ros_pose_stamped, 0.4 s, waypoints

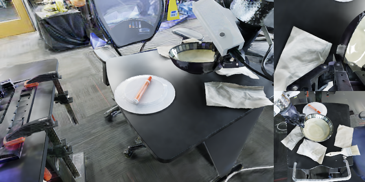R 659 -71 85, 3 37 -93, 5 93 37, 7. Camera 335 -415 350, 19 76 -63, 95 -30 -7
pose: {position: {x: 0.6589, y: -0.0706, z: 0.0849}, orientation: {x: 0.030, y: 0.982, z: 0.186, w: 0.010}}
gripper: {position: 0.0067}

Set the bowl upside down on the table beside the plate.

pose: {position: {x: 0.6518, y: -0.0698, z: 0.1047}, orientation: {x: 0.031, y: 0.983, z: 0.181, w: 0.002}}
gripper: {position: 0.0000}
